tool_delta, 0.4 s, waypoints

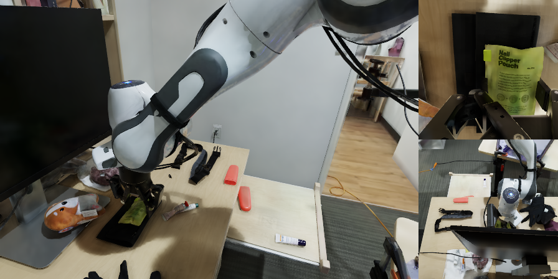R -163 488 516, -1 100 2, 97 1 -26, 56. Camera 526, 2 46 89, 100 -5 0

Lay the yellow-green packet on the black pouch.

R496494508499499501460
